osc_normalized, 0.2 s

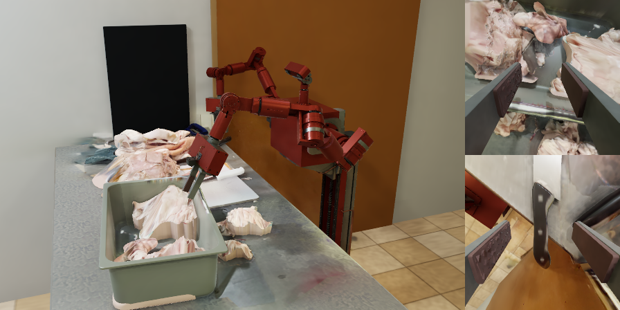R 206 -518 83, 1 8 -100, 63 -78 -6, 64. L 639 448 200, 46 0 -89, 7 -100 4, 42. Camera 946 1677 780, -32 -88 -34, -94 34 0

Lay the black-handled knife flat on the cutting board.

[-0.004, -0.003, 0.001, 0.002, 0.003, -0.004, -0.34, 0.000, 0.000, 0.000, 0.000, 0.000, 0.000, 0.14]
